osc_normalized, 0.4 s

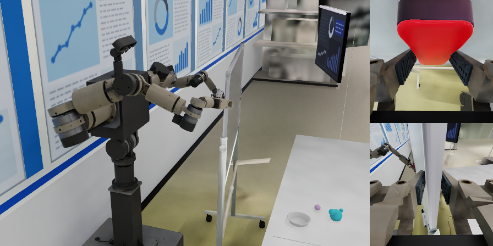R 532 -12 506, 12 96 -27, 99 -13 -2, 22. L 402 680 209, 60 9 -80, 14 -99 0, 50. Camera 935 -1682 1036, -32 88 -34, 94 34 0

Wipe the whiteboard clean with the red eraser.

[0.000, 0.000, 0.000, 0.000, 0.000, 0.000, 0.61, 0.023, -0.140, -0.010, 0.003, -0.004, 0.001, -0.20]
